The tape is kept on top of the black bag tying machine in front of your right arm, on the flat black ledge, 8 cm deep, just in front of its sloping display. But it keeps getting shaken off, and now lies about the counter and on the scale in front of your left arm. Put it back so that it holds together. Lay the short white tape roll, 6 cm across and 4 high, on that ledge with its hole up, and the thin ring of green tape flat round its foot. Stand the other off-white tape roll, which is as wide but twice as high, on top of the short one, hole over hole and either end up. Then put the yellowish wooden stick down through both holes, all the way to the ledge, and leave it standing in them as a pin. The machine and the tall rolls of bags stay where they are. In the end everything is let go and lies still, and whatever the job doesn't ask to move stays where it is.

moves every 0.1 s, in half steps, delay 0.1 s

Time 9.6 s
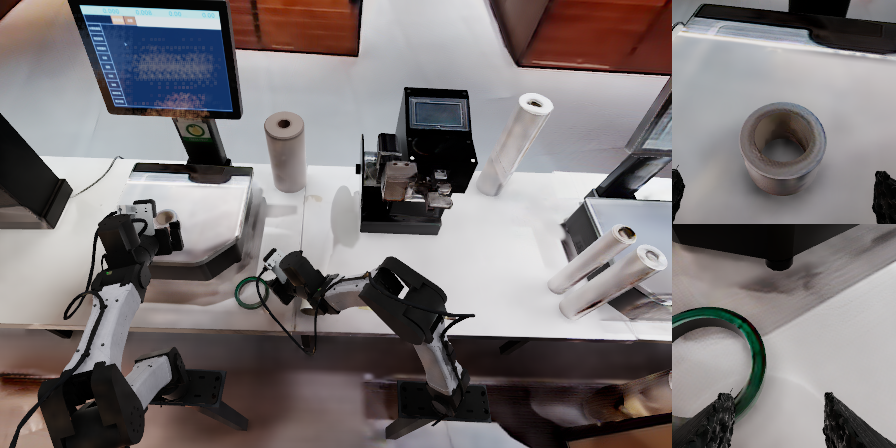C557 R465737364438562547559497581045 L400697380487549586599499515094

R476512499 L501514520
R456520501 L500524538
R456522501 L498526540
R470528506 L496524536
R485528513 L494512530
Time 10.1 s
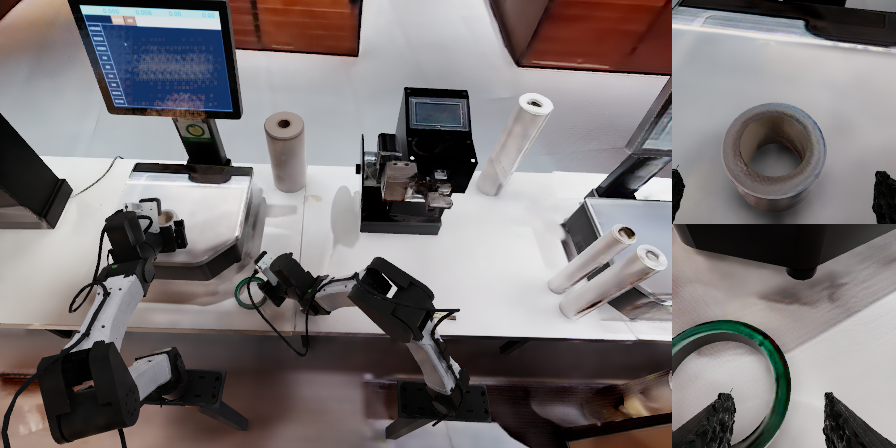C557 R459740363436562545556497583045 L401702384489551585599498514094

R489528519498508500500 L492512531
R491526519498508500500 L491516527
R495516516498508502500 L493512520
R495512516500508502500 L493508516
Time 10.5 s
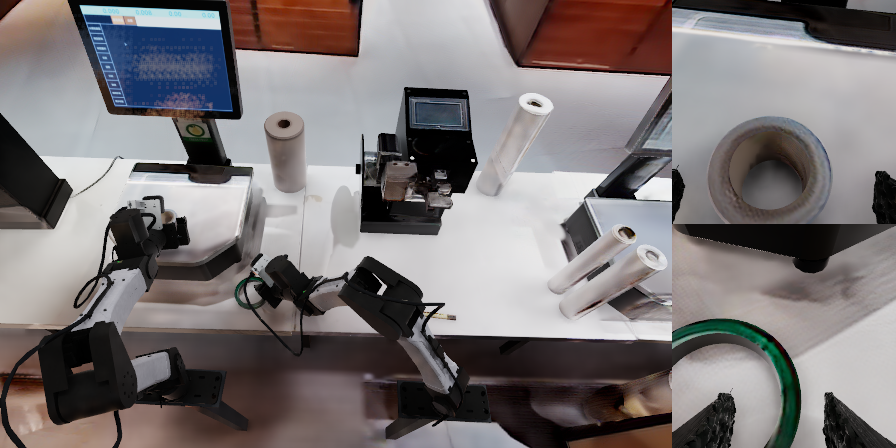C557 R456745364436563544555497583045 L401705388490550586599498513094

R497510514500508502500 L493506514
R495512516498508502500 L493510514
R497514516498508502500 L493512514
R497514514498508502500 L493512514
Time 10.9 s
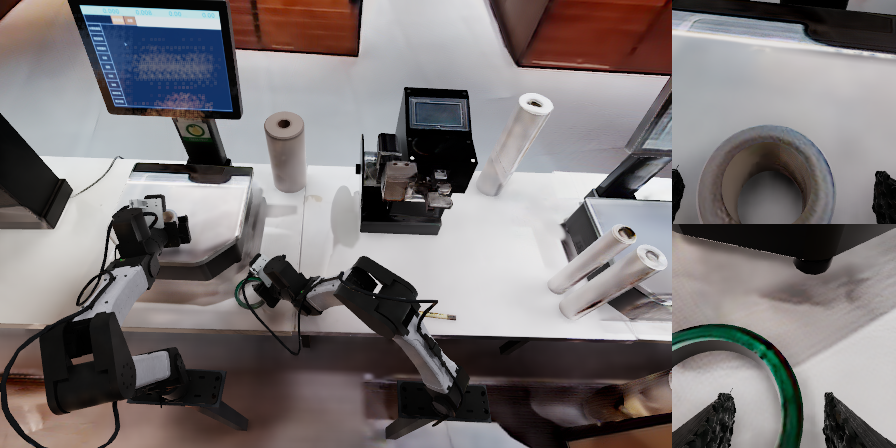C557 R455746365436563545555497583045 L401706390490549586599498513094

R501512512498508502500 L493508510
R503506510498508500500 L492504506
R505502510498508502500 L492500504
R505500510498508500500 L492502502
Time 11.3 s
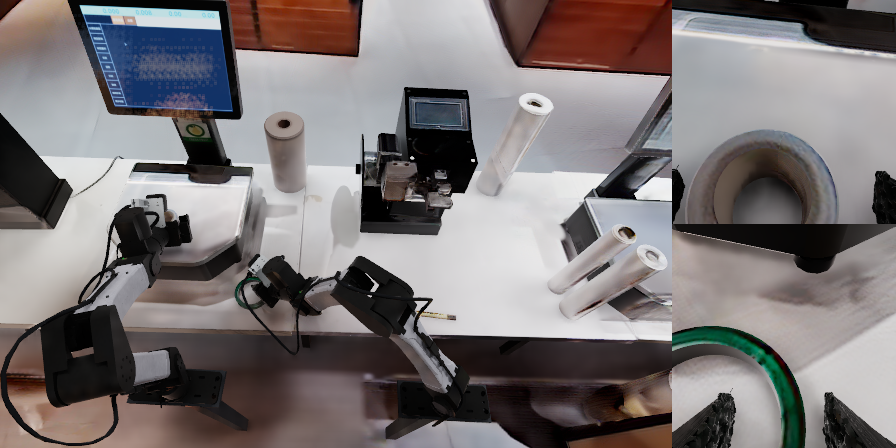C557 R454748365436562545555497583045 L401707392490549587599497512094

R506504508498508500500 L492504502
R506504508498508500500 L492504502
R508504508498506500500 L492504502
R508504508 L494502502
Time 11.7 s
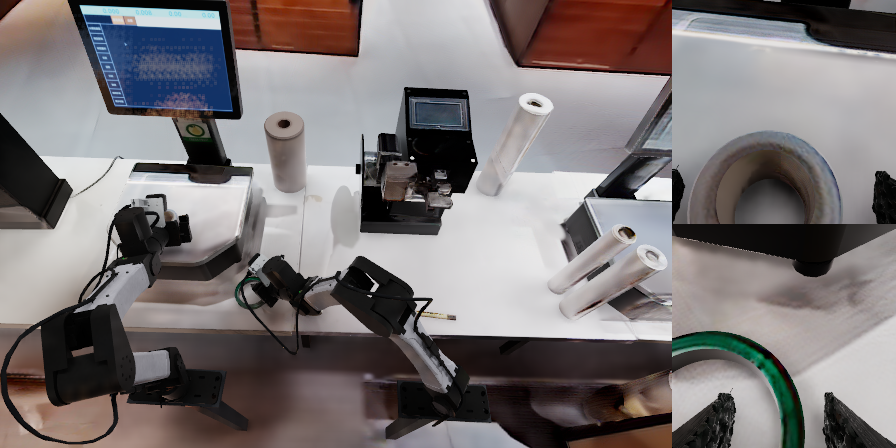C557 R453748366436562545556498583045 L400707392489549586599498513094

R506504506 L496498502
R506504506 L498496502
R504504504 L500496502
R504502502 L500496502
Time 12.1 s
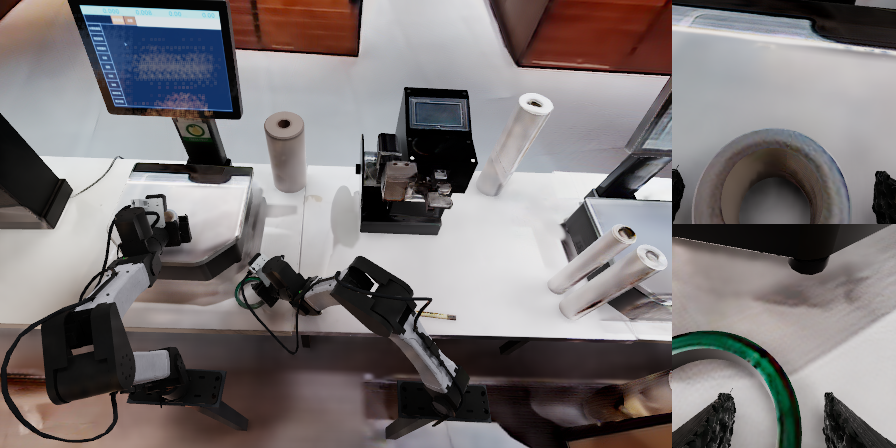C557 R454748366437562546557499582045 L400708392488550586599499514094

L500496502
L500496502
L500496502
L500496502
L500496502
L500496502
L500496502
L500496502
L500496502
L500496502
L500496502
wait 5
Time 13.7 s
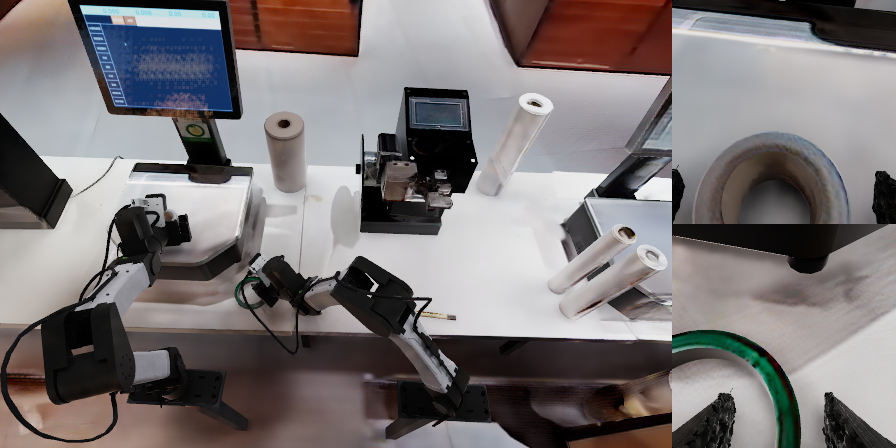C557 R454748366437562546558499582045 L400707392488549586599499514094

hold
R500502500500500500460 L500500500498500498460
R500504500500500498460 L500500500498500500460
R502480500500500498476 L500480498498500500465
R510468493496500492486 L502466496498500498481
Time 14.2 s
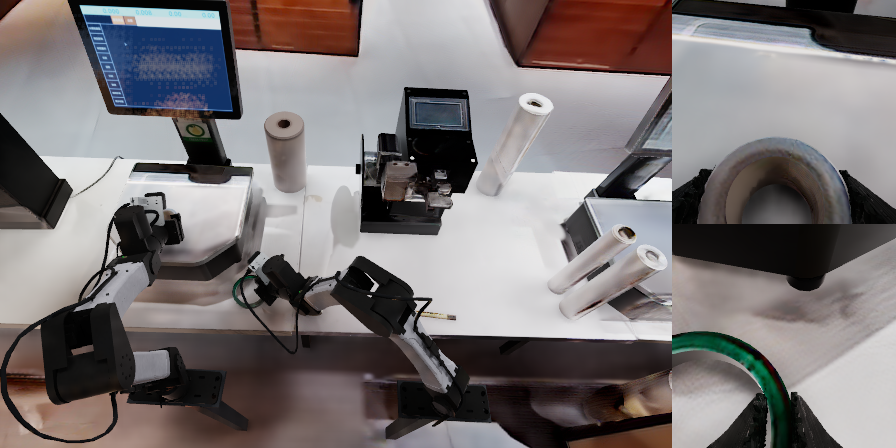C557 R453746367435560547558498582014 L400706392488549586599499514060

R522444493496502492486 L514454497498502498482
R534418494496504494487 L526448497500504500482
R536398500498506498490 L534452494498506500490
R548392505500510500490 L538468494498506500490
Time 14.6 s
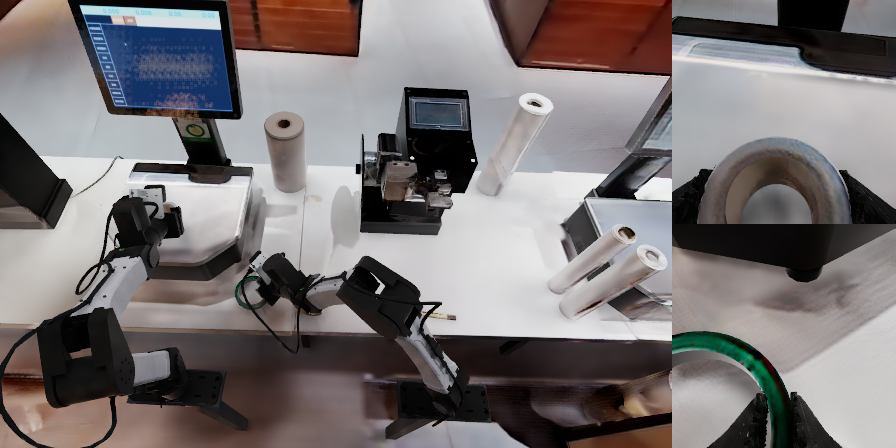C557 R455742365437563546558498582014 L402700394490549587599498512060

R563402508500512500490 L536480494496504500490
R576418506498514498490 L540488494496504500490
R560440505498512496490 L528488492
R558438505498512498490 L526488495500502500490
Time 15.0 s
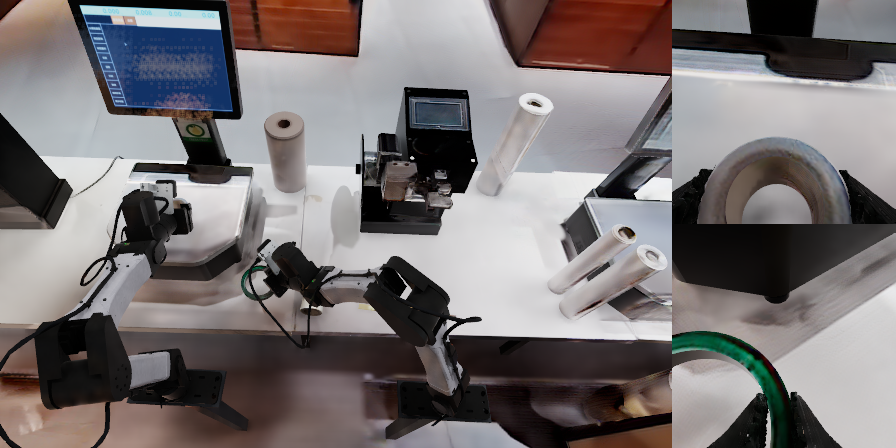C557 R463729366439562549561498579014 L410698395495550586600499506060

R562432502498512498490 L528490496500502500490
R576424500498514498490 L538490500502504500490
R560430505500514500490 L530488500
R560428503500514502490 L528490500502502500490
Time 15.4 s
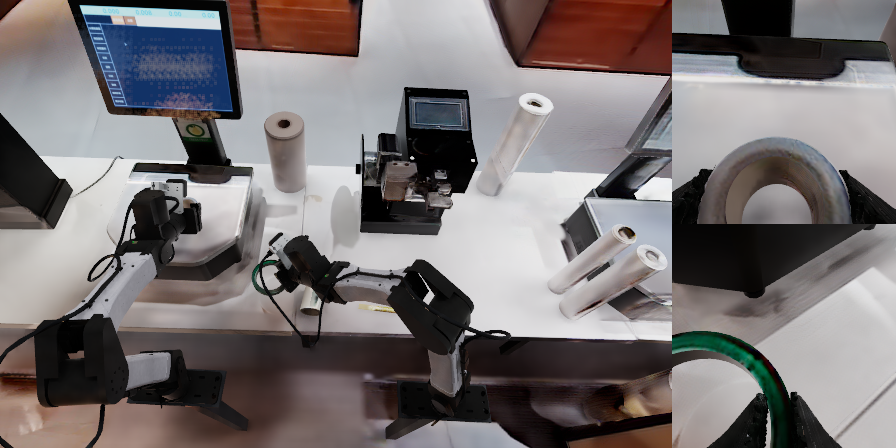C557 R471721367441562552565498576014 L416698395499550586600498502060

R564436500498514500490 L528490504502502500490
R578434498496514498490 L536492506502504500490
R564438500496512498490 L526494507
R562434498498512500490 L526496507500502500490
